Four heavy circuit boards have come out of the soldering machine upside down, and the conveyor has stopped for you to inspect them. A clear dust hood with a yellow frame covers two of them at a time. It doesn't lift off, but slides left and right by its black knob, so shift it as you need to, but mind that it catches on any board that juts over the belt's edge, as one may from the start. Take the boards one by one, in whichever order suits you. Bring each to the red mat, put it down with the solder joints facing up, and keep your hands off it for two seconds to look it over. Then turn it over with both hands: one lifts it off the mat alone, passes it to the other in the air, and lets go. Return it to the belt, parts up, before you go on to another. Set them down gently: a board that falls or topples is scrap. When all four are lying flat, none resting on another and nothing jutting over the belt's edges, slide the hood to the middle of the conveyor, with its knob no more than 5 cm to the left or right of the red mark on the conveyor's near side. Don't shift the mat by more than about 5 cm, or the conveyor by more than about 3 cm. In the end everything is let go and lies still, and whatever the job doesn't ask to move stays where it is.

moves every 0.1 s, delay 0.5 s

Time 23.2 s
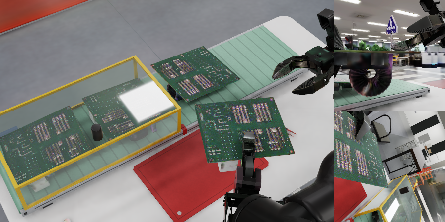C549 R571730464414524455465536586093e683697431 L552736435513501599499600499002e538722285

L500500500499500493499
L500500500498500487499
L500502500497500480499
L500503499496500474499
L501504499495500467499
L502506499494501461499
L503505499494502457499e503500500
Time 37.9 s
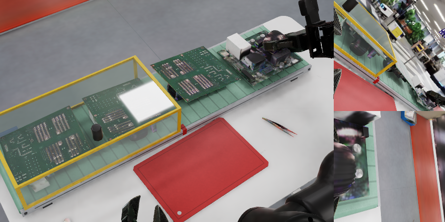C549 R586767555450558565583512554070e652707438 L490747394505517598578561485050e529704267

R501503504
R502502503
R502502501501500499515
R503502501501500498515
R503502500500500498513
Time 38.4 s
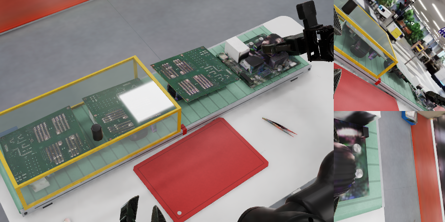C549 R585771556450558565583512554070e649707439 L489747394504517598576563485050e528704267

R506510496498500497507
R507511496499500497500
R506508498
R504506498
R502503499
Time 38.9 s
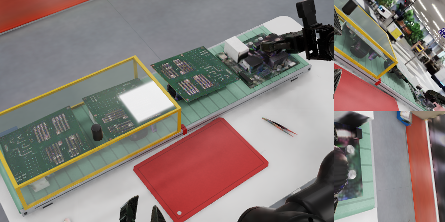C549 R584768558449555566583511554080e648707439 L489747394504517598576563486050e528704267

R502502499
R501502500
hold
hold
R498498500
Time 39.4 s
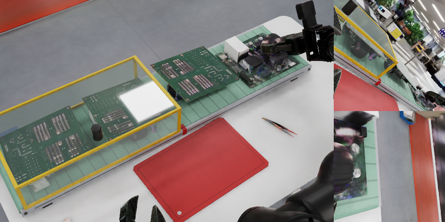C549 R585770557450556566583510554084e648707439 L489747394504517598576563486050e528704267

R499499500
hold
hold
hold
R501495498
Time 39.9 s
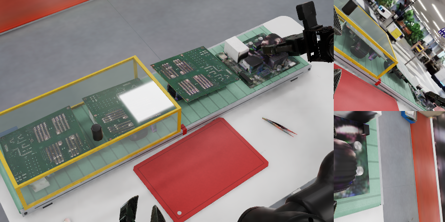C549 R586771557451557566584510554084e649707439 L489747394504517598576563486050e528704267

R502490497
R506479495
R508470492
R512461487502500501500
R515458483504500503500
R519461476506500504500
R521465472508500505500
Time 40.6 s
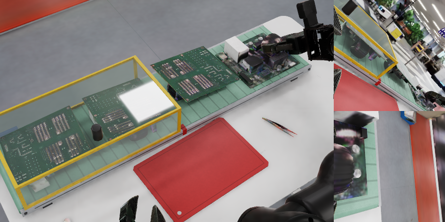C549 R586768555450557565583510554084e651708438 L489747394504517598576563486050e528704267

R519476469505500508500
R516484468502501510500
R512492478500501506500
R508496476496501508500
R506496469493502514500
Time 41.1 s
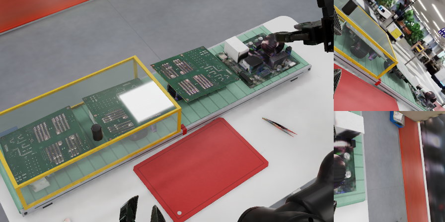C549 R592748547448550569583511555084e667710430 L489747394504517598576563486050e528704267

R506501478495502509500e504511477
R505502478494502509500
R503498470492502514500
R505502479494501508500
R503503479493502508500
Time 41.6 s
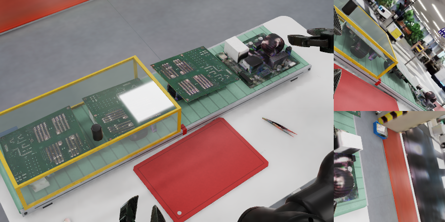C549 R597741533441540570580526554084e679714416 L489747394504517598576563486050e528704267

R500499472491502514500
R493507469489502516495
R488508474490502516495
R477509479490502516488
R472511483490502516490
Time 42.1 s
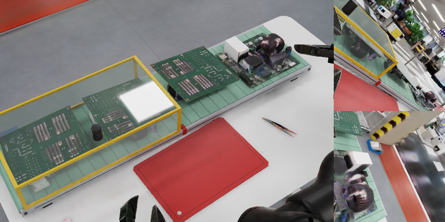C549 R599741521435537567575547547084e680719403 L489747394504517598576563486050e528704267

R481509490493501510493
R481508491493501509489
R474508489492502513491
R478509489493501510493
R479509490493501510490
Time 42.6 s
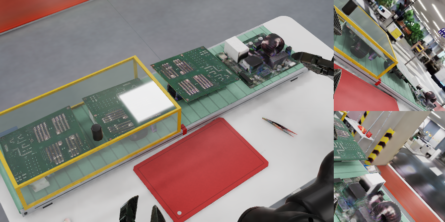C549 R591744508428528563558574533076e674725392 L489747394504517598576563486050e528704267

R474509490492502513492e491503495
R477510489493501510494e500500498
R478512487493500509490
R474512487491501513491
R478510488493501510493
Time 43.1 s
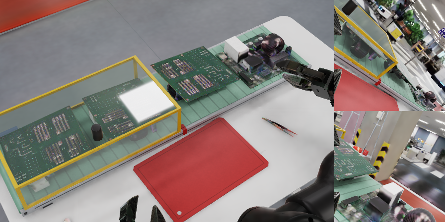C549 R580748503424521562543588522063e665730387 L489747394504517598576563486050e528704267

R479508490493501510489e498500501
R474509489491502514491e497501502
R477513487494500509494
R478511490494500508491
R479508494494501509492e492501506
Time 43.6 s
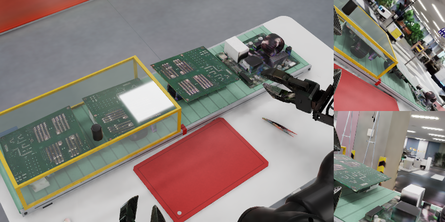C549 R568752497422513561523597508050e659731384 L489747394504517598576563486050e528704267

R476508492494500509494e496500508
R480509495496500506494
R484507499497500504495
R488505501497500503500e500499512
R491503501498500503500e505498514
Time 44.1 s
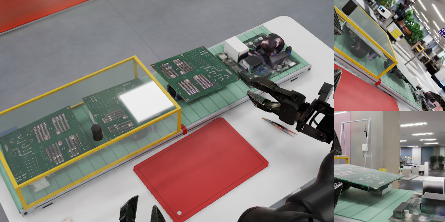C549 R557756493422505563504600496038e655732384 L489747394504517598576563486050e528704267

R491504499
R493504498
R495502502499500501500
R494502503e504498513
R493502503e505497516
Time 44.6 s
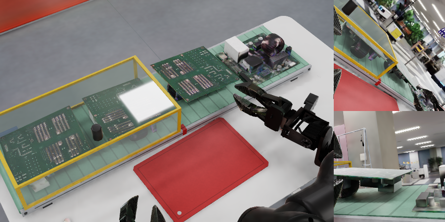C549 R549759492423502563493599489031e653733388 L489747394504517598576563486050e528704267

R494503501
R496502499
hold
hold
hold
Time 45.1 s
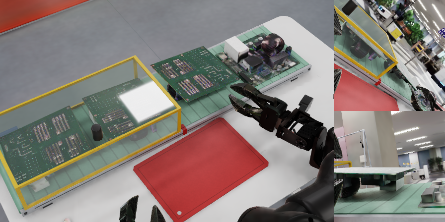C549 R546760493423501563491599488031e653732392 L489747394504517598576563486050e528704267

R496500503
R492500506
R483499513
R476500518
R475499518e482495527
R479499515e487494525
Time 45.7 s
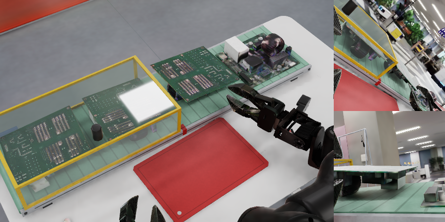C549 R545761493422501563492599488031e652732395 L489747394504517598576563486050e528704267

R483501512
R490500507
R492500506
R492501505
R491499505e497495513
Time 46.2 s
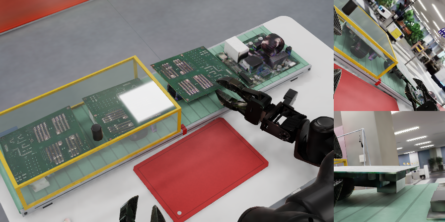C549 R536761500423501563491599488031e645731402 L489747394504517598576563486050e528704267

R492499504e499495513
R493500504
R495501503
R495500503
R494500503
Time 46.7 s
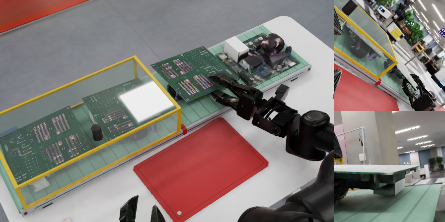C549 R531761504423501563492599488031e640729408 L489747394504517598576563486050e528704267

R495499502e500496509
R498500500499500500469e503497507
R499501499500499499469
R498499499500499500479
hold
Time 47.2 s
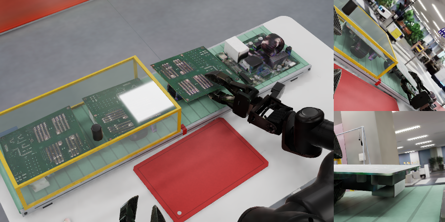C549 R528761507422501563492599488031e639727412 L489747394504517598576563486050e528704267

R501503499
R500503499
R500503499
R500503499
R500503499
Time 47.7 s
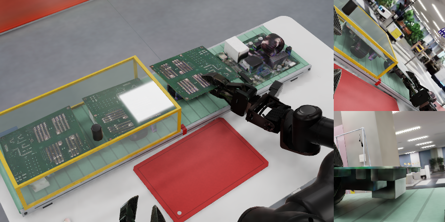C549 R527760507422501563492599488002e639726414 L489747394504517598576563486050e528704267

R500503499
R500502499
R500502499
R500502499
R500502499
R500502499
R500502499
R500502499
R500502499
R500502499
R500502499
R500499499
R500495499
R501489499
R501482498
R501480499
R500479500502501502498
R499480503503501503498e506498505
R499481504503501504498e504497506
R498481504503500503498
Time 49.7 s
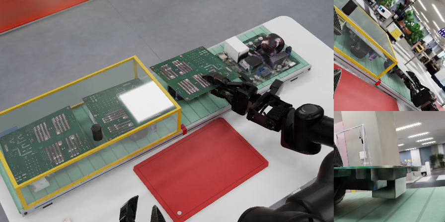C549 R528760506422504562494599486003e640727414 L489747394504517598576563486050e528704267

R497481504503500503498
R497481505503501504498
R497481505503501504498
R497482504503500503498
R497484503503500503498
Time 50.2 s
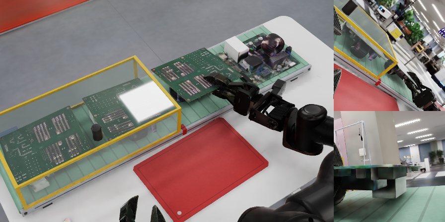C549 R528759505422506562496599485003e644727414 L489747394504517598576563486050e528704267

R498487503502500502498
R499494501
R499498500
hold
hold
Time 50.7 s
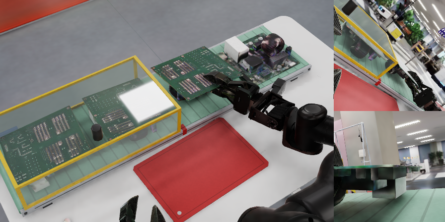C549 R528757506422504563494599486003e644726414 L489747394504517598576563486050e528704267

R503500495 L501500500500500502500
R506500491 L501501500500501504500
R513501480500501500498 L502500500501502509500
R519503471500502500498 L503502500501502513500
R513504478 L501501500501501508500
R512503478499501500498 L501501500501501508500
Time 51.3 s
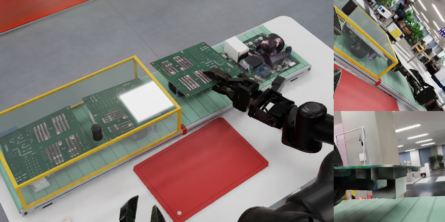C549 R528754506422502563493599487003e644727414 L489747394504518598576564485050e528705267

R517500474 L502502500501502512500
R519502468499501500498 L502502500501502512500
R519504466 L501502501501502512500
R519503467500502500498 L502502501501503513500
R518502468 L502501500501502513500
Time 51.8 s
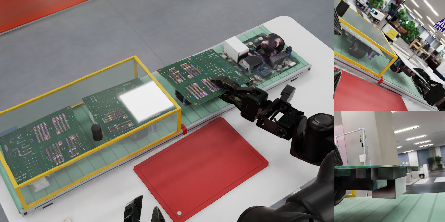C549 R534754497423502564492599488003e652729406 L491748394505517598564575484050e529706268

R518503467 L502501500501502513496
R517503465 L504500501501503513500
R517503465 L503499501501503512500
R516504464 L503500501502502513500
R516504464e516494472 L503500501502502514500
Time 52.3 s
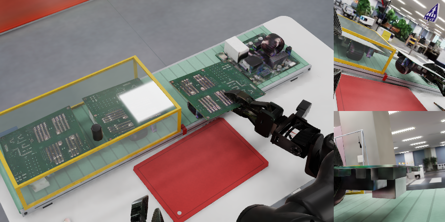C549 R543754482425502567492599488003e663729395 L492749394506517598545588482050e530708269

R514505465e515493473 L503500501501503512500
R511505465499497500498 L503499501501503512500
R509505464500493500498 L504500501501503514500
R500506466500487500498 L503500501501502510500
R493506470499484499498 L501499501501501506500
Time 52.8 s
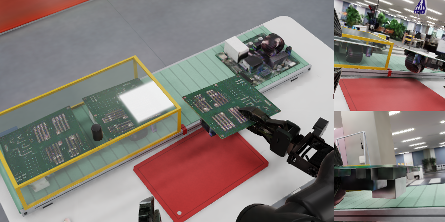C549 R552755467426502567492599489003e672727385 L494751394507517598521596482046e532709270

R489505476500482500498 L500499501501500503500
R487505480500481500498
R486507481500481499498
R487507482500481499498
R487507482500481500498
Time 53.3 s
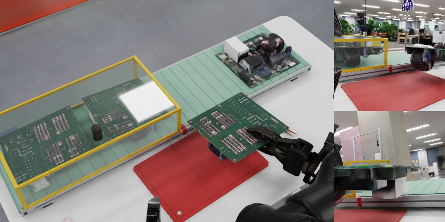C549 R554757450417502556494599487003e681722382 L496751395508517598501599483046e534710271

R487507483500481500498
R487508484500482500498
R488508485499482500498
R488510489499486500498
R488512492499490500498e477507512
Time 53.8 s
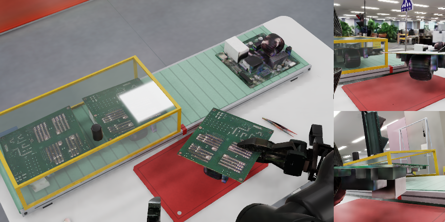C549 R547759439403502524499599486003e683719397 L496751395508516598499599484046e534710271

R491515496499495500498e481508504
R494516498
R497514501
R498513498
R499509498
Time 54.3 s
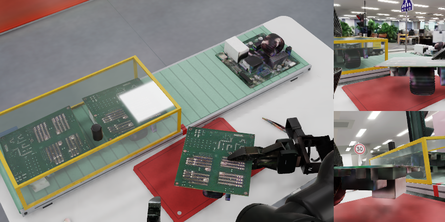C549 R540762431400503493504599487003e674719410 L496751395508516598499599484046e535710271

R500508498
R502507498498500499528
R502507498498500499528
R502509497498500498523
R503513497498500497509
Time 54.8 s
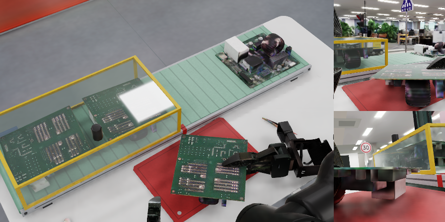C549 R538768431401502490503599488002e668722411 L496751395508516598499599484046e535710271

R504514497499500497500
R505514497499501497500
R504511497
R503508497
R507504500 L506504501500501500500
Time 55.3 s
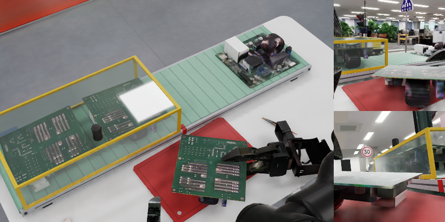C549 R537766431401499489501599487028e667722412 L496751395508516598499599484046e535710271

R512502501 L512507501500502500500
R522500502 L522513503500504500500
R528498503 L529517504501505500500
R524500502 L526515504501503499500
R526497502501499500500 L524517506500502499500
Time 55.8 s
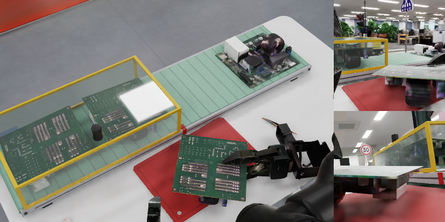C549 R538769430401501490503599486029e668722411 L496751395508516598499599484046e535710271

R532494502502498500500 L526520509500503499500
R528497504 L522517508
R521493502506497499506 L514513507
R521487502511495499506 L511512507
R517481506515494498511 L507507504e495500501
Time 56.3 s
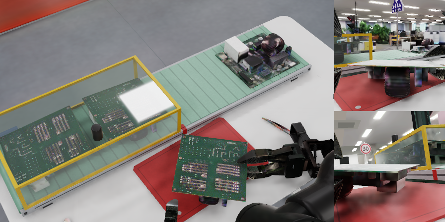C549 R549769432401502490503599486029e675718412 L507758397513515598497599485046e537712272

R510479504516493498508 L502503501e492497498
R507477504517492498512 L501502499
R506477505518492498508 L502502499
R503484504511495500506 L501502498
R502486503509495500509 L501502498
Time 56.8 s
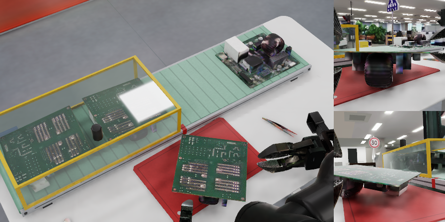C549 R562765433401506484506600499034e684711415 L515764401515515598497599485046e540715275

R504487501511494498507
R504485504511495499505e506490503
R502491502507497500500e504496500
R502493501505498500506
R502493500505498499505 Le494498499
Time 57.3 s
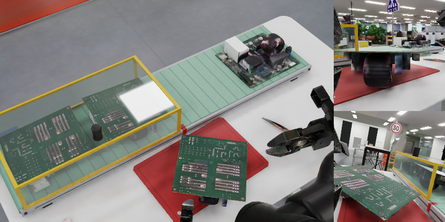C549 R566756435404514475508597525047e690702419 L515765401516515598498599485046e538714274

R502492502506498499500 Le494498498
R502492501506497500500
R501494502505498500500
R501494501504498500500
R502494501505498500500
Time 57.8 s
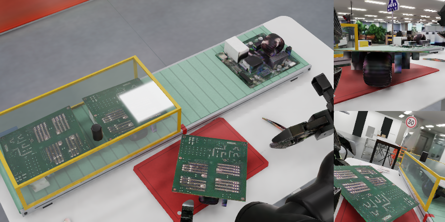C549 R567752436407520471508592538055e692698421 L515765401516515598498599485046e538714274

R501495501503498500500
R500497500
hold
hold
hold
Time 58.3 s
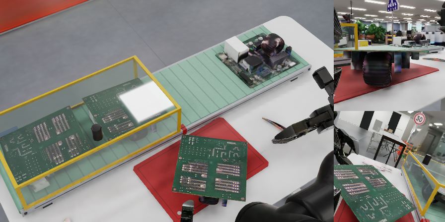C549 R568749437408524469507588546057e693695422 L516765401516515598498599485046e537713274

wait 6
R502497503503499499506 L501502505
R505493505506498499506 L503503509
R511485510512495499511 L504506519
R515480513517492498509 L506508527500499500500
R516476517519491498513 L506506532
R516475515518491498510 L505506533
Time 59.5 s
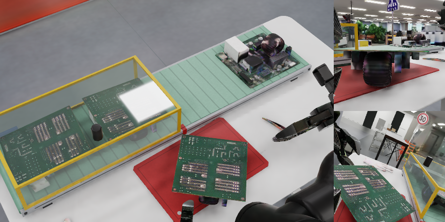C549 R569748437408524468506587548058e693693423 L516765401516515598498599485046e537714274

R516476515518492497513 L504505533e492514520
R516476515518491498510 L504505533e491512520
R516477515518491498513 L506505528
R515478515518492498510 L504504525
R511482510514494498509 L502504517
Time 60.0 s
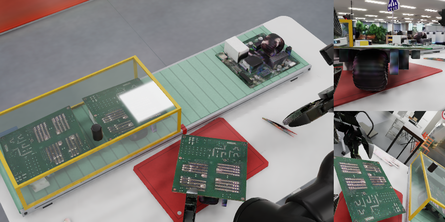C549 R576740443413536465502572569072e697682426 L518768412515515598498599485046e537719281

R508488507509496499505 L501502511
R504494502504498500500 L500503505499499500460e493500501
R501498500 L500502502500500500460e493499499
L502502500500501500464
L501498501501500500477
